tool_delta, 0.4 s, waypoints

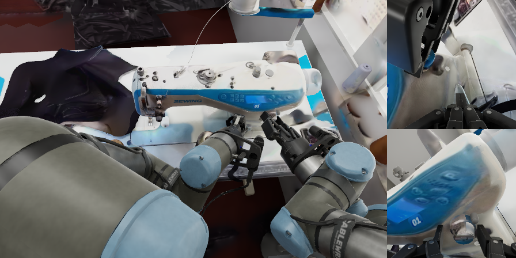R 245 638 371, -28 30 91, 83 56 7, 51. L 173 681 353, 49 64 59, -12 72 -68, 0. Camera 764, 3 89 46, 100 -4 0

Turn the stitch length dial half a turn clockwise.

R500500501502500503491 L498502501499500500499
